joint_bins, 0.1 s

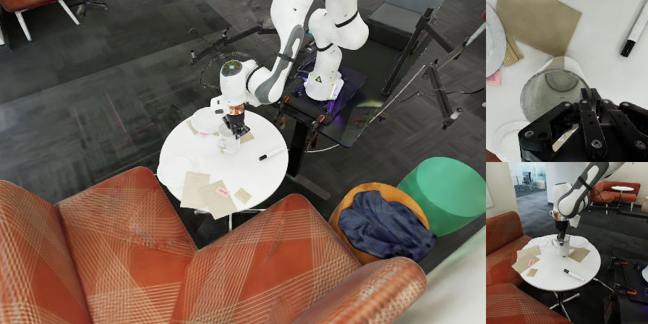R joints -1 19 -10 -127 6 145 -16, 539 -101 141, -2 1 -100, 0 100 1, 6. Camera 1084 396 1027, -43 -36 -83, -64 77 -1

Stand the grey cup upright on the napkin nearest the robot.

127 124 125 121 128 130 134 0
